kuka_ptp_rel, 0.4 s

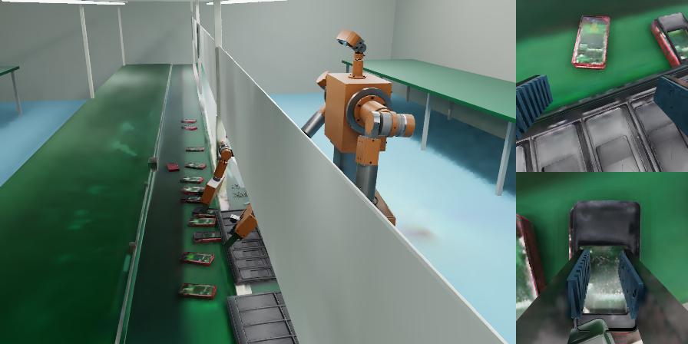R joints 135 -102 -95 -57 -16 83 28, 606 -179 15, 35 -13 -93, -30 -95 2, 24. L joints -96 -79 137 -117 11 80 -35, 508 227 79, 62 -15 -77, -24 -97 -1, 87. Camera 563 1713 879, -10 -93 -34, -99 10 0

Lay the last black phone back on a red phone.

R: PTP_REL {A1 0.41, A2 -0.46, A3 -0.22, A4 -2.64, A5 0.07, A6 3.20, A7 -1.04}
R: GRIP(23.9)
L: GRIP(88.0)
